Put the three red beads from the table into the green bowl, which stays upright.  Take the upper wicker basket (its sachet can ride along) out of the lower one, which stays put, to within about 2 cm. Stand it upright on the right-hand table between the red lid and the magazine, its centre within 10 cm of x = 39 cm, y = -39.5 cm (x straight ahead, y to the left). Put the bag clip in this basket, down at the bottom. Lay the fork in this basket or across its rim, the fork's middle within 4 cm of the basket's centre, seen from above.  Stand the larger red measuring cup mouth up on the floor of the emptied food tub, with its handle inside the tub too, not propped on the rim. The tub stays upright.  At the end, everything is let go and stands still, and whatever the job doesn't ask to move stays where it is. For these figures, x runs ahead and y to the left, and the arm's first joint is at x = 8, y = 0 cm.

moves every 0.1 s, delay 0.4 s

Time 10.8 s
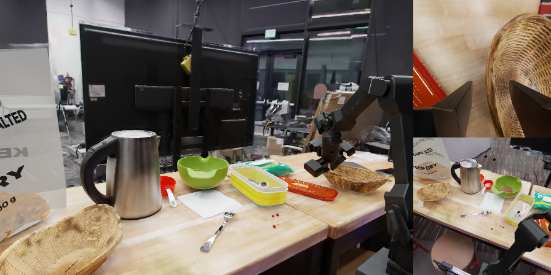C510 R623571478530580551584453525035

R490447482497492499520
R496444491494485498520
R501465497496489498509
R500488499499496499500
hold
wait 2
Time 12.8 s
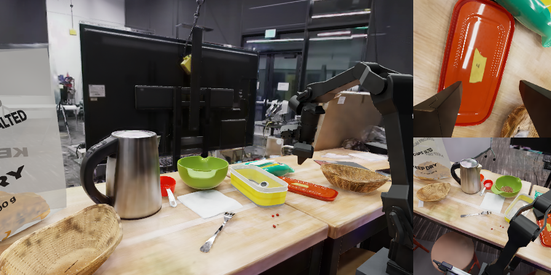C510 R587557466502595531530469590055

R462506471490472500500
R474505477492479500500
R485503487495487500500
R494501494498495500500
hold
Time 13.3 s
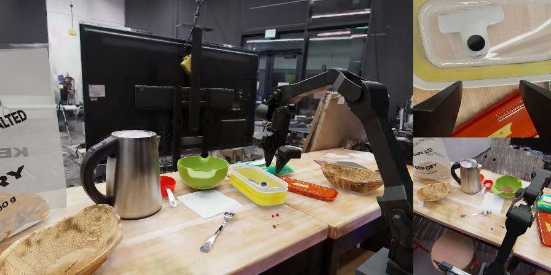C510 R560563451493600503466495594055

hold
hold
hold
R499506501
R499511501
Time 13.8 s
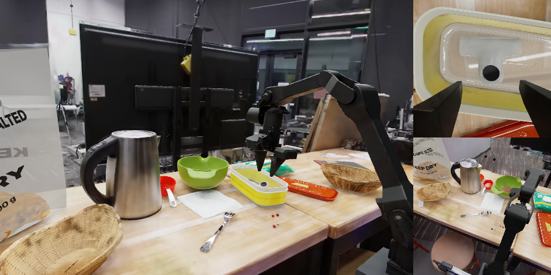C510 R555564446493600496451500587055

R498515500
R498516499500501500500
R498514500
R498514499
R498514500500501500500
R498515500
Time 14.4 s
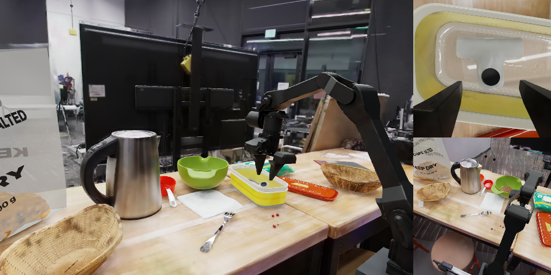C510 R555568446492600496452499588055

R498516500
R498514500500501500500
R499510500
R500507500
R500505499499500500494
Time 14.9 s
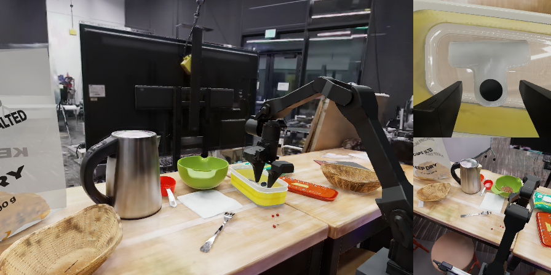C510 R554575446492600497453499588055

R500502499499500500494
R499501499500500500488
R499500500500500500488
R500500499500500500488
R501501500500500500488
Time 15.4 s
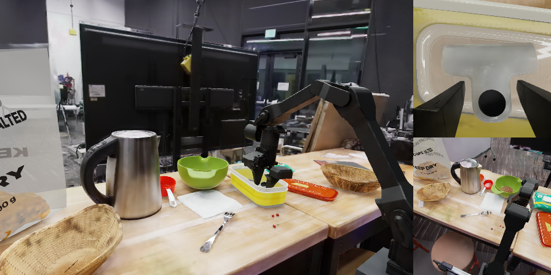C510 R553579446492600497454499589048

R500501499499500500494
R500500500500500499488
R500500500500500499494
R500499500500500500494
R500477500500500500494
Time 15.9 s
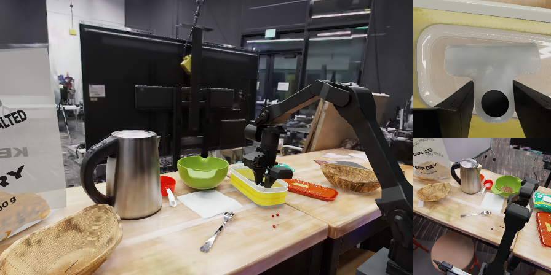C510 R553579446492600497454499589031

R500454499500500500504
R512444497501498499500
R523448496503496498500
R537459495506493497500
R546465495507491496500
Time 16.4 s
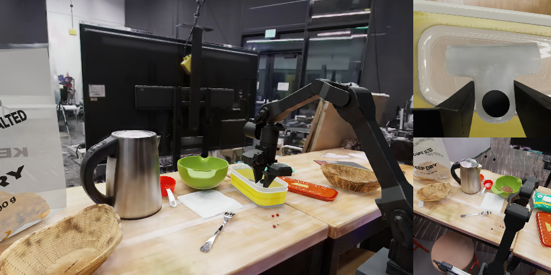C510 R553574447492600497454499589030

R550469494507491495500
R550469494507491495500
R530481496504494497500
R510494499502498499500
hold
